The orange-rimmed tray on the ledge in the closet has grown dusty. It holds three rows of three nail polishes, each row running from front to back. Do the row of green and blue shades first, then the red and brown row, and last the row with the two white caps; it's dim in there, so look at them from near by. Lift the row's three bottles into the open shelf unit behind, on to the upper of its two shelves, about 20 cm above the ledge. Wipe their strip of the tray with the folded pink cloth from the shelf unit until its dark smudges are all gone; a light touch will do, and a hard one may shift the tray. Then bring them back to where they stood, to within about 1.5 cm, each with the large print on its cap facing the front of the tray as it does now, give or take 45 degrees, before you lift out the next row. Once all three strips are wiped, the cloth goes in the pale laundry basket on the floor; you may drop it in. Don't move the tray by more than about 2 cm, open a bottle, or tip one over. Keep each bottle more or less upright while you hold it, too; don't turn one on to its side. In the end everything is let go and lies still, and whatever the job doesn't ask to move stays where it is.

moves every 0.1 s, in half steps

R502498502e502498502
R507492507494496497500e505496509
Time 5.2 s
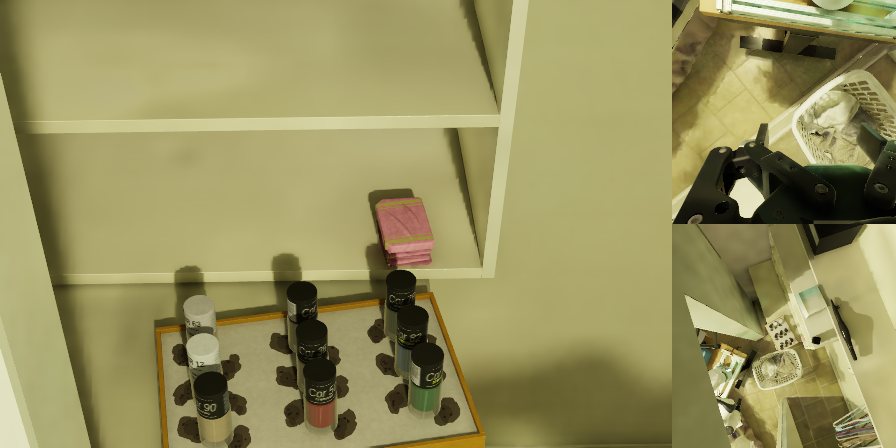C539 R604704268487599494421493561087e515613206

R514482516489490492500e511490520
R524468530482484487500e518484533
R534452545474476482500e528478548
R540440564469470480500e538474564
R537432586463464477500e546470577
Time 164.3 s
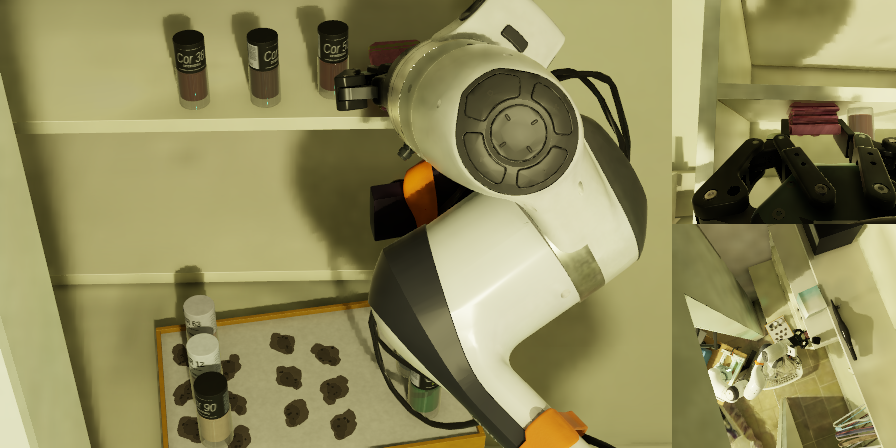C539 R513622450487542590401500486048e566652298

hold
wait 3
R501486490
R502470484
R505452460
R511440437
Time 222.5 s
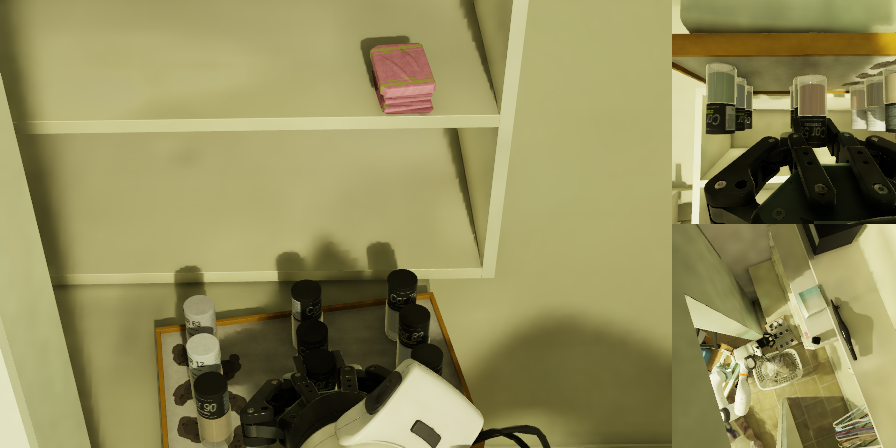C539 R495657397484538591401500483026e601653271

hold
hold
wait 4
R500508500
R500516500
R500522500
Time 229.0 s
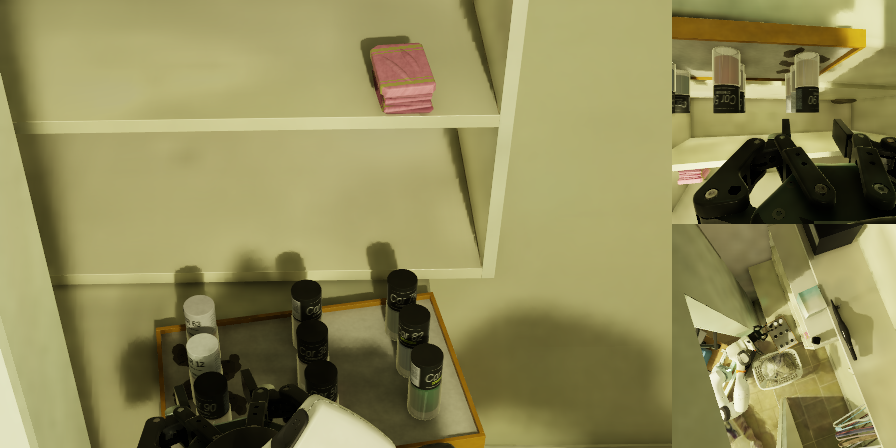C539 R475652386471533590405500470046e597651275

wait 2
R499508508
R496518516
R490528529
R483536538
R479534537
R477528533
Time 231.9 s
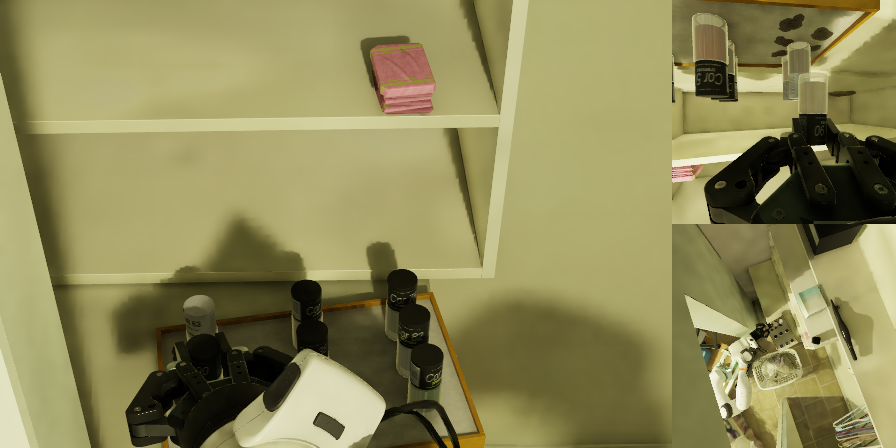C539 R473645392469530590405497468026e593651279

R514362512497504494490
R511364534497504492490
R507378568497506492490
R504388591495506491490
R503398609495506491490
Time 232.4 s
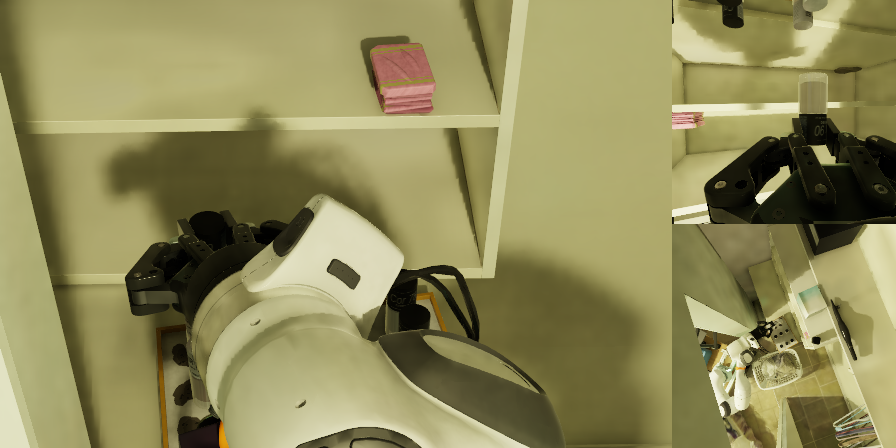C539 R475621401469530590405498469026e586647283

R504404620495506493490
R502420615495506493490
R501434607495504493490
R499444595495504493490
R495458594495504493490
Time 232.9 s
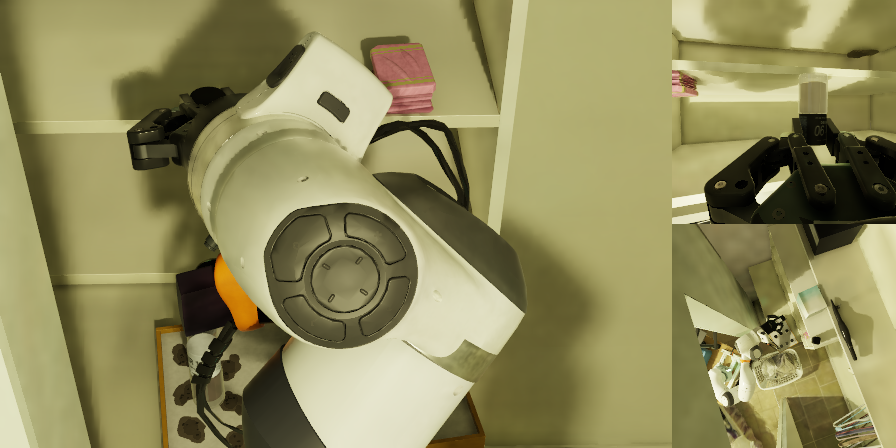C539 R474608420471530591405498470026e570646292

R491470596497504494490
R490480589497502494490
R485492591497502495490
R483500591
R484504585
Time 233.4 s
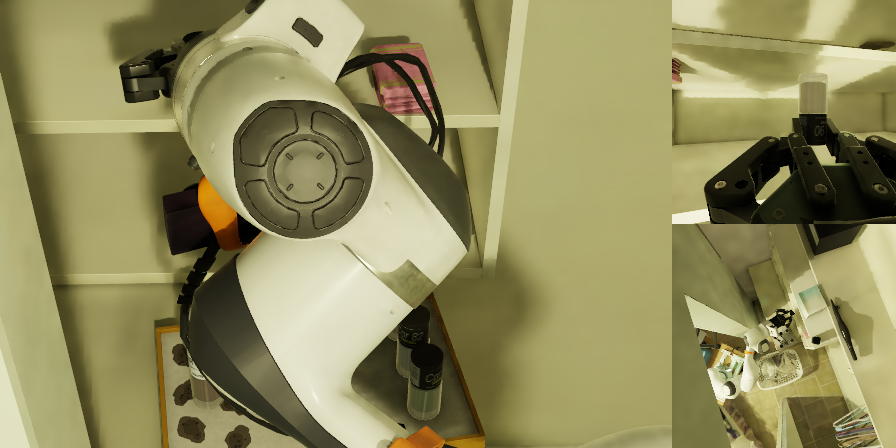C539 R471606436473531591404499472026e554647299

R484512572
R488520561
R489526551
R492530545
R493530539
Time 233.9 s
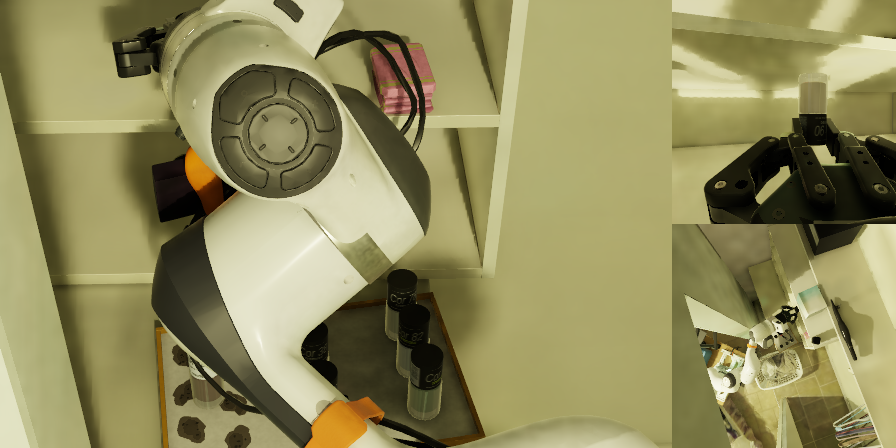C539 R469607445474531591404499473026e541649302

R494526529496496497490
R495528524497496495490
R495530522497496495490
R493532521
R493534521
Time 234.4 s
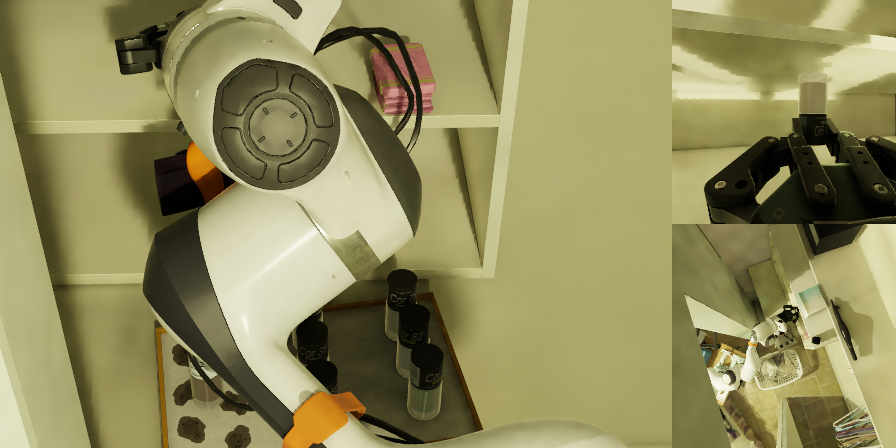C539 R469609448474531591404499473026e536650302

R491534521
R492532515
R492528513
R495526509
R497524508
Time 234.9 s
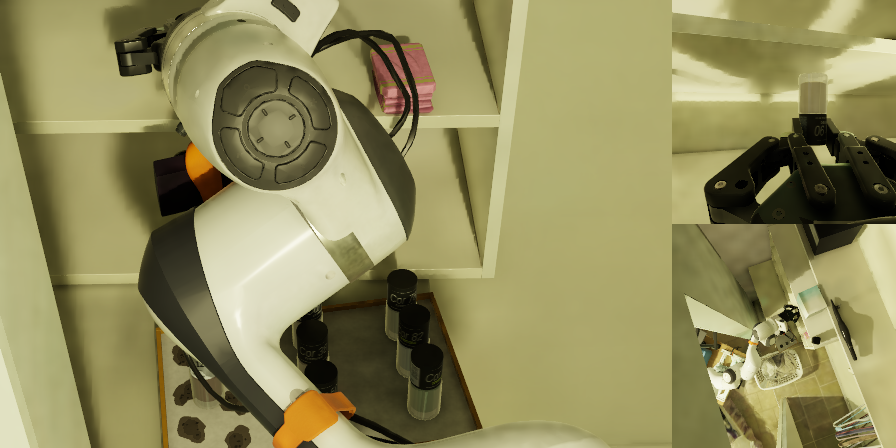C539 R468610450474531591404499473026e533651303

R495524507
R495524507
R495522505
R495516503
R496508501
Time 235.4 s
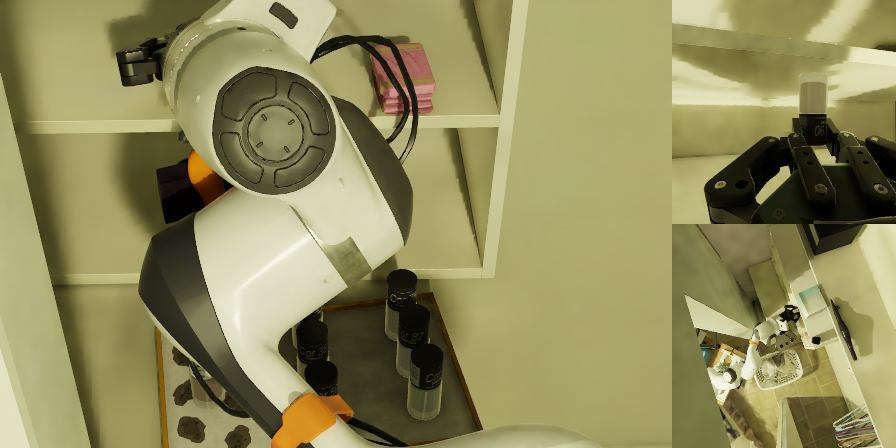C539 R468613451474533591404501472026e533652303

hold
hold
hold
hold
hold
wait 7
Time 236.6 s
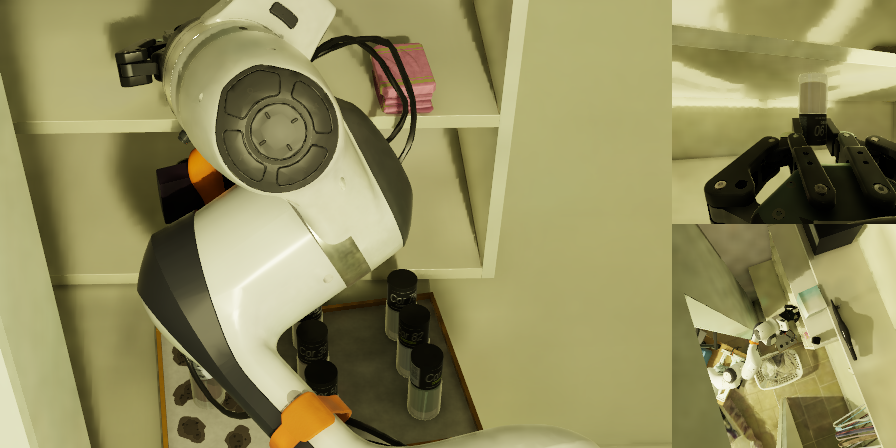C539 R467613451473533590404500471026e533652303

hold
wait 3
R502510500
R502518498
R502518498
R502514498
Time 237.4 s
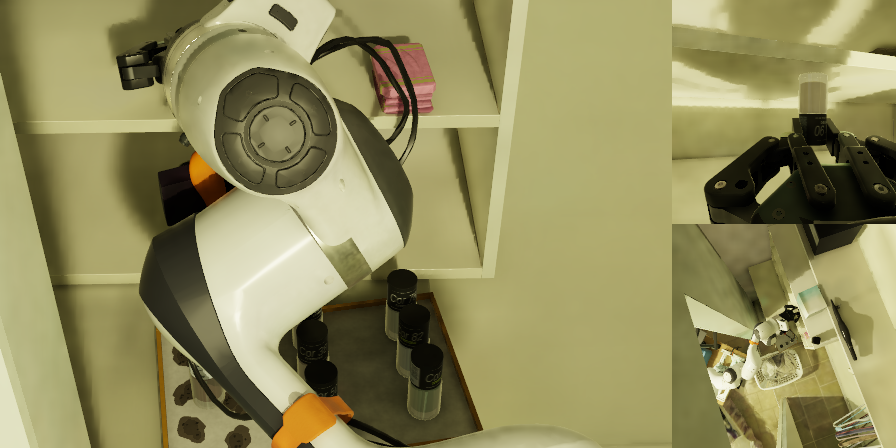C539 R468614451473533591404501471026e533652303

R500510498
R498510498
R497508495499500504521
R497508495499500504521
R498508498499500504521
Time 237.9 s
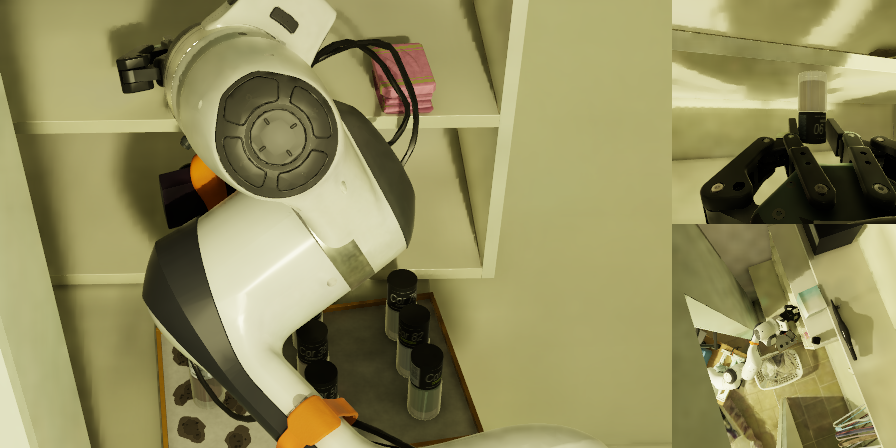C539 R468614451473533591404501471038e534652303

R498506500499500504513
R498506500
R498504502
hold
hold
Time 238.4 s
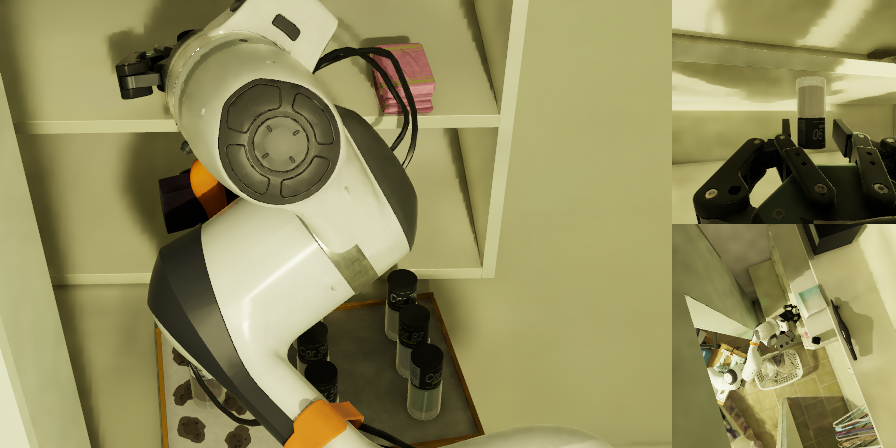C539 R468615450473533590404500471047e536652303

hold
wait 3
R504496486
R508496473
R518496446
R529496423
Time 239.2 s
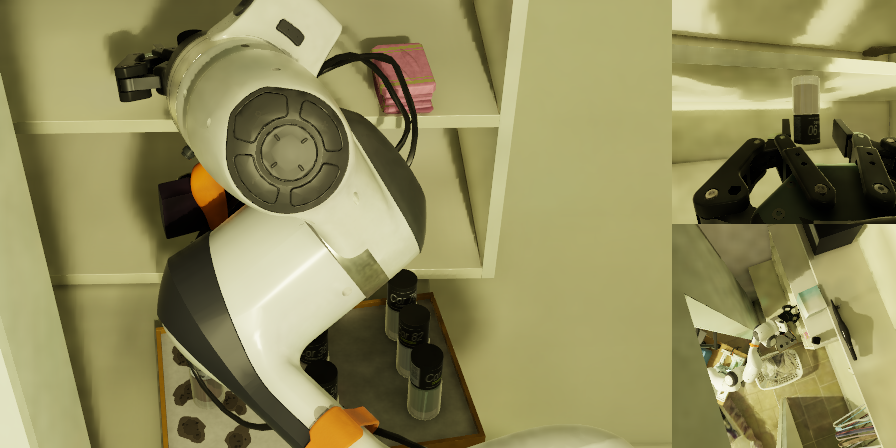C539 R468614447471532590405497470047e542652303

R528498431
R527508419499504492500
R523518408497504492500
R522524402495504491500
R524534398495506491500
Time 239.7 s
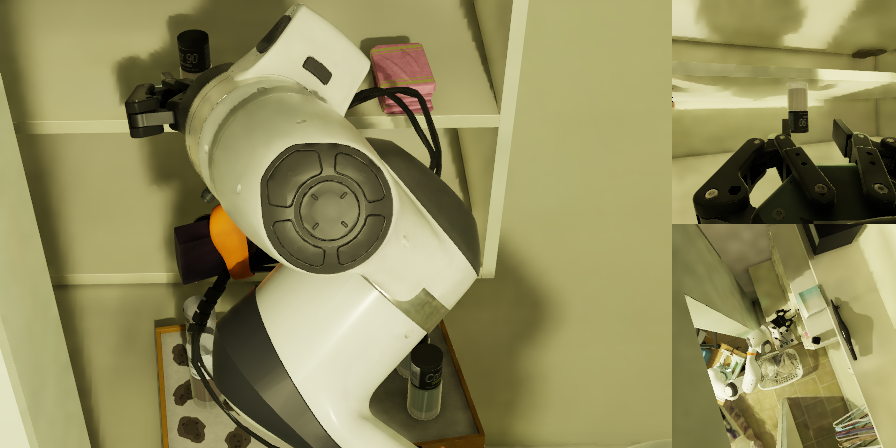C539 R471614434469531590405497468047e561649299

R524546398493506491500
R520552402493506491500
R517560405493506491500
R513564409493506491500
R512564413493508491500
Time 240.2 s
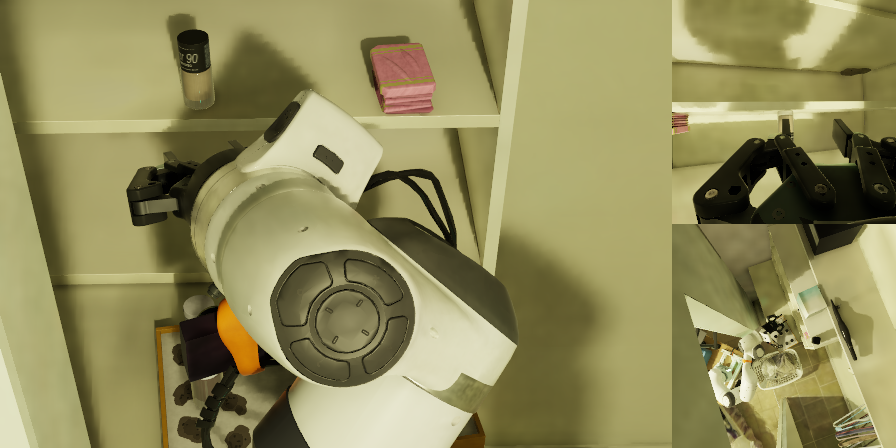C539 R472623418468535588406497467047e575648291

R512564415493508491500
R512562415493506491500
R513560419495506491500
R515564423495506491500
R514566429495506491500
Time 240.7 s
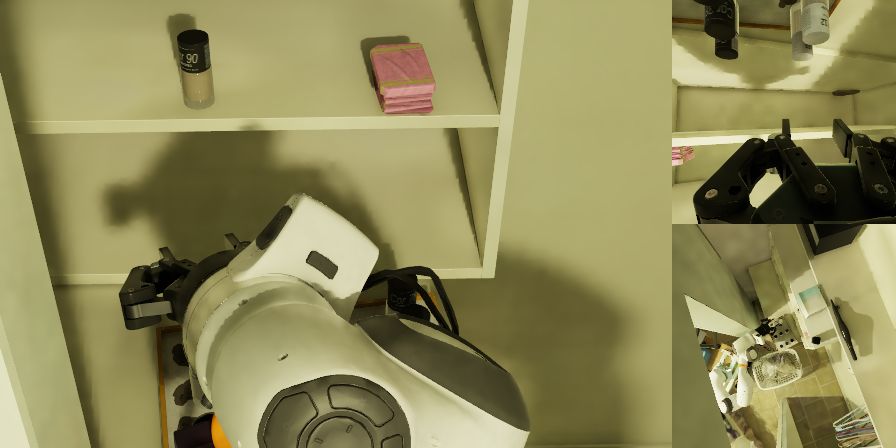C539 R472635403469540586406498467047e584647285

R513564437497506494500
R513546453499506494500
R510540471499504496500
R510536483501504496500
R509534493501504496500
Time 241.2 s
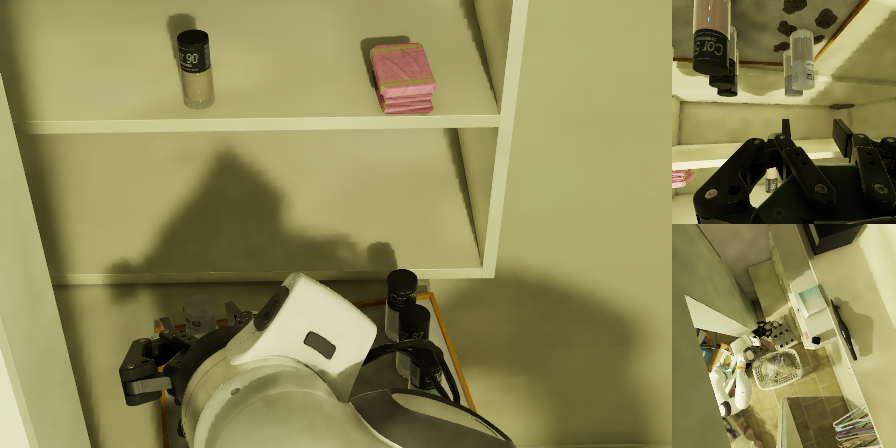C539 R472645396469542586406499467047e589648281

R508534497501506496500
R508528499501506496500
R508518501
R508514503
R509514505
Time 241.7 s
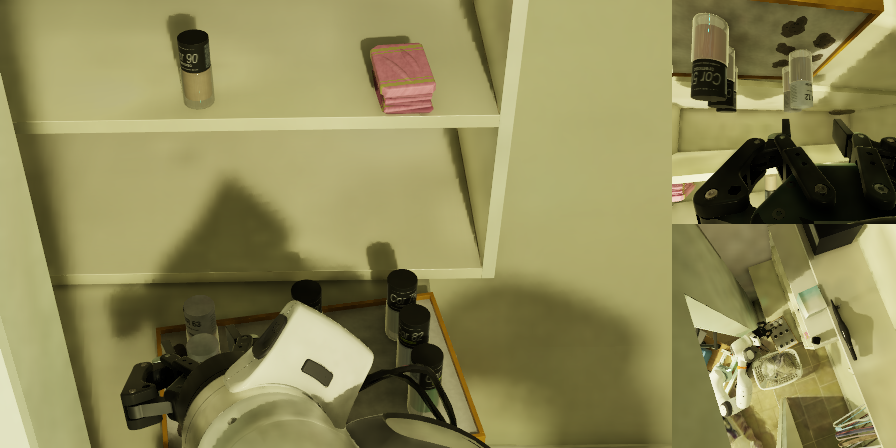C539 R472650396470542585406499467047e590650281

R509516507
R507516507
R507510505
R505504505
R505500505
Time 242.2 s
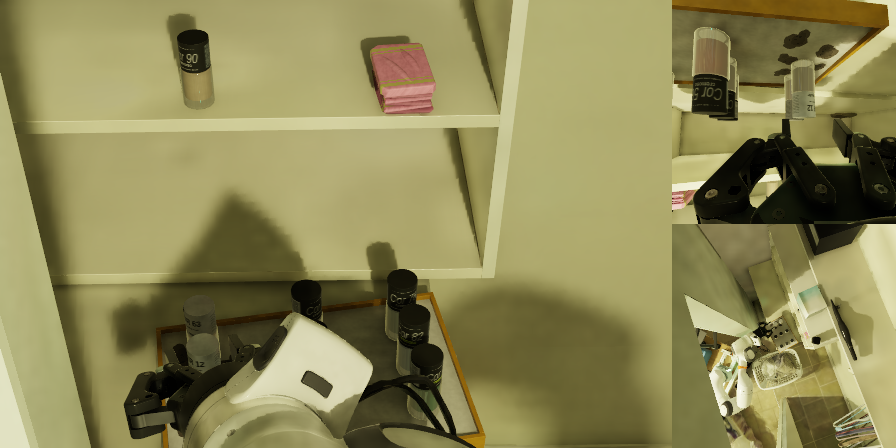C539 R472653396471543585405499468047e590650282

R505498505
R505496505
R506496503
R506496503
R504498503
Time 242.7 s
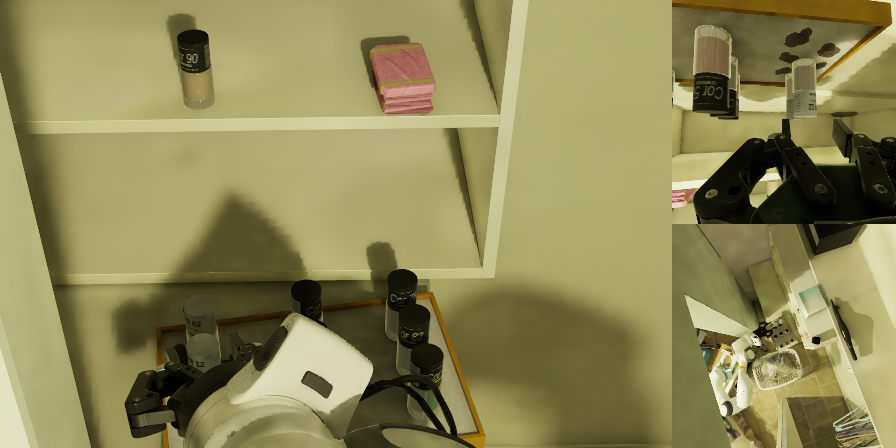C539 R472653397471542586405499468047e590650282

R504498503
hold
hold
hold
hold
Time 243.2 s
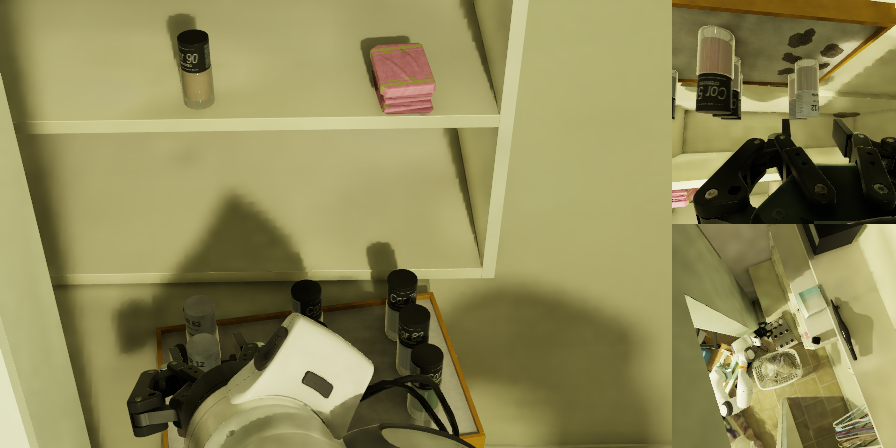C539 R473653397472542586405500469047e590650282

hold
hold
hold
hold
hold
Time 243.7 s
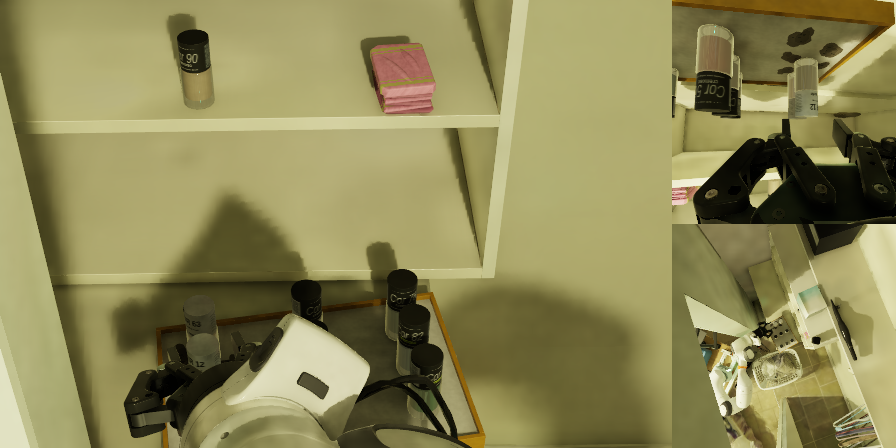C539 R472653397473542587405501470047e590649282

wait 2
R499508510
R496516518
R492530531
R484540544
R480540544
R474534541
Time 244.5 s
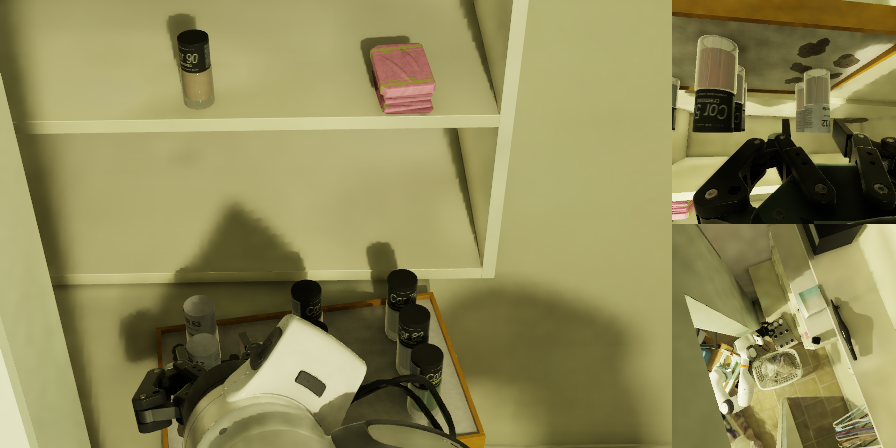C539 R473658402475543587404502472047e588650284

R476520527499494504500
R480510515499492504500
R483506510501492504500
R483506506501492504500
R483508504501492504460
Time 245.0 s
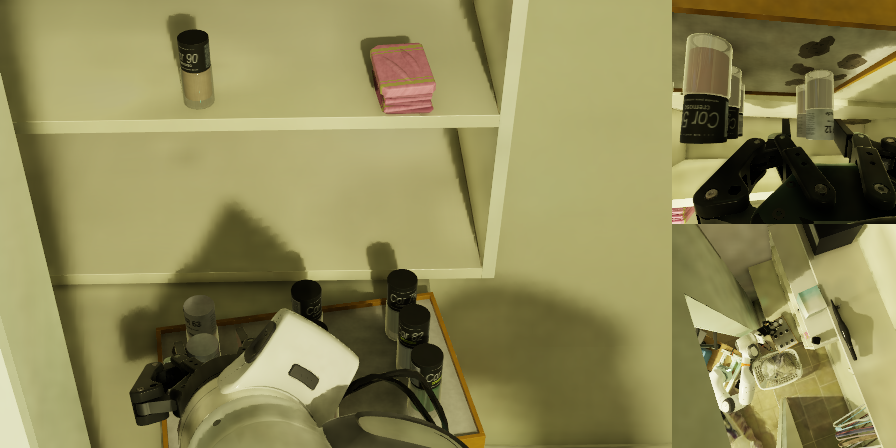C539 R472659404475543587404502472045e586651285

R483508504499492504460
R485508504499494504460
R490506503500496502466
R494504501500496502473
R496504499500498500473
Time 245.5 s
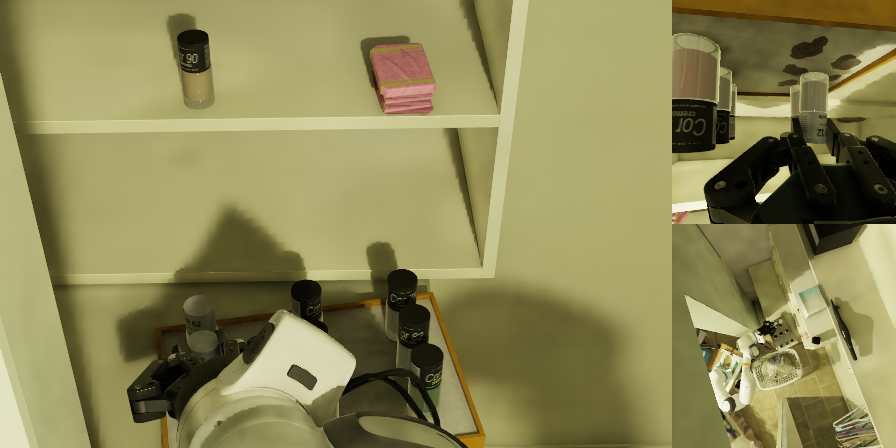C539 R470659405473542587405500470027e586652286

R498504500500498500473
R498504498
R500504498
R500504498
R500504498
R501490496
R501476494
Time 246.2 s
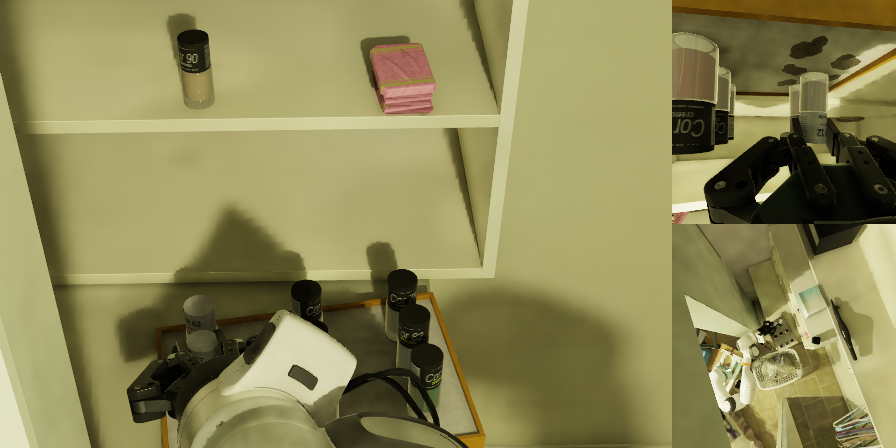C539 R470659405472541587405500469027e586652286

R503442490
R506410485
R512374486
R518354486
R530350500499506496490
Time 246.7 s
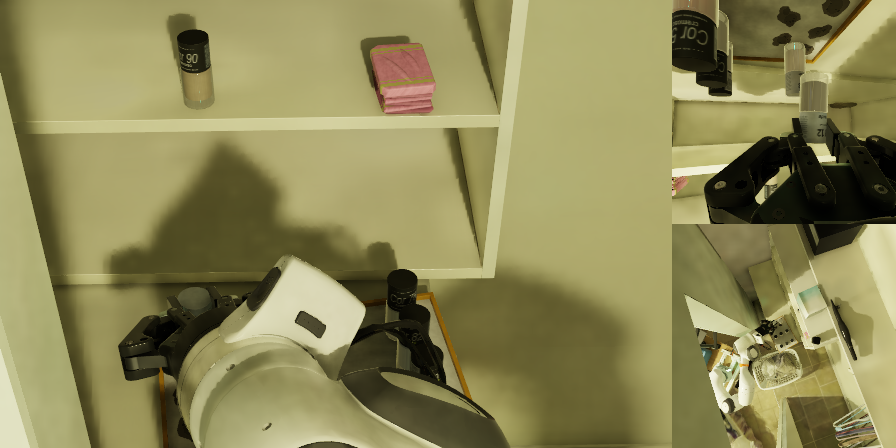C539 R470643403468540586406498466027e586650286

R539352513497508495490
R549362537497508494490
R559370557497510494490
R567380572497510494490
R570386578497508495490
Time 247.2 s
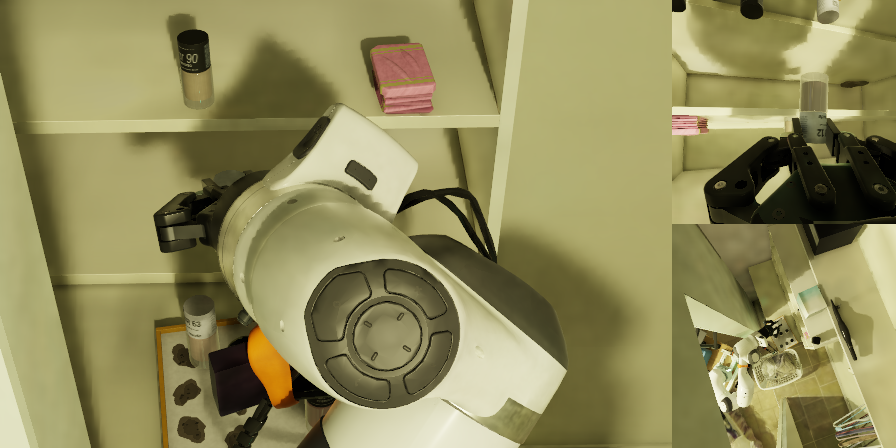C539 R480621412470540586405498468027e580646287

R567394588497508495490
R562400593497508495490
R539424596497508495490
R517446597495508495490
R505464581495506495490
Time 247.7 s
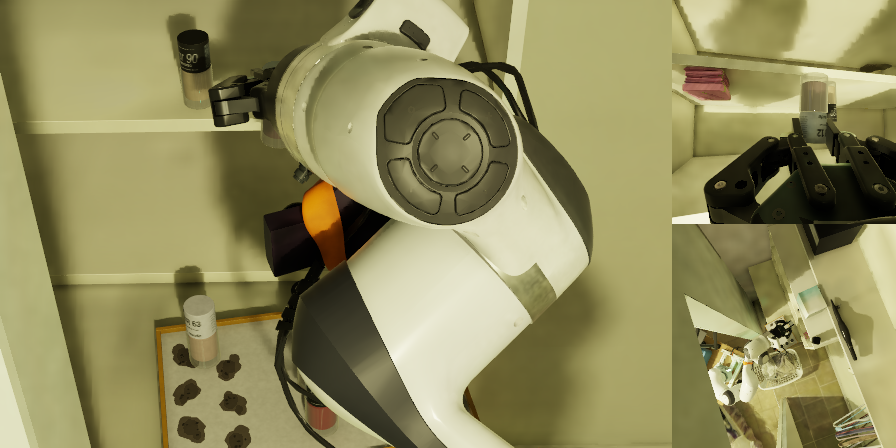C539 R487609430471540587405499469027e568646294

R495476580495506495490
R494482574496506497490
R497484568496506497490
R500488559
R503488549
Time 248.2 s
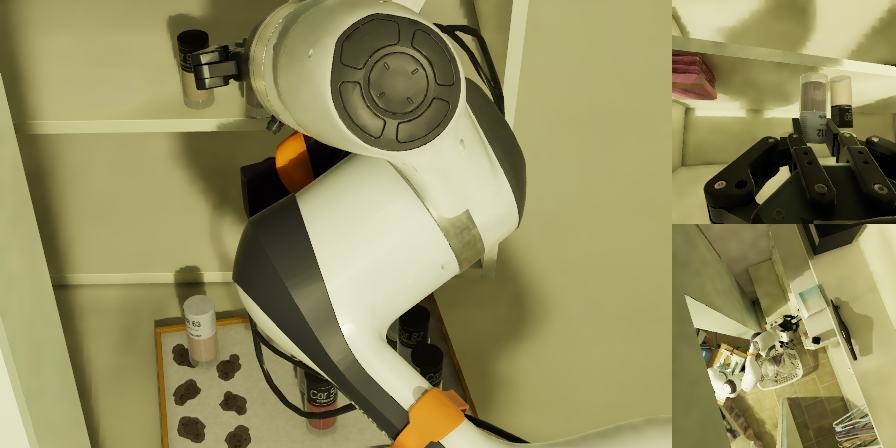C539 R483611443472543586405500470027e551648300

R509490540
R510490532
R511492526
R512490518
R510494514
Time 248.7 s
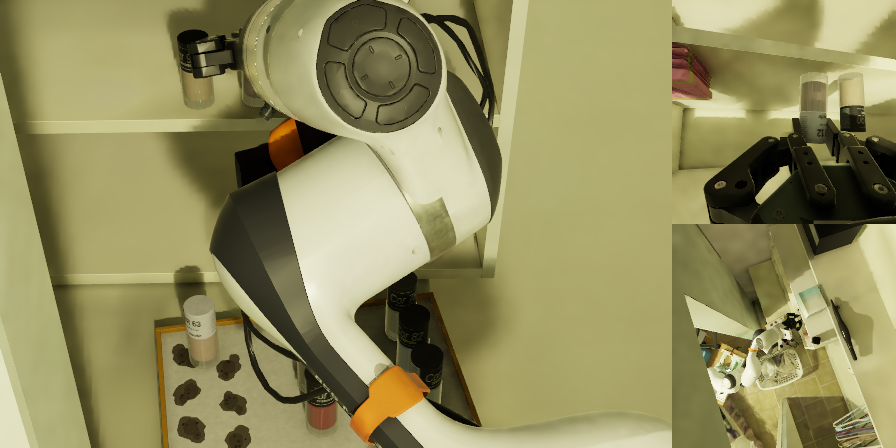C539 R482612448473543586404500471027e542649301

R508498513
R508502515
R506504515
R506502513
R507500509
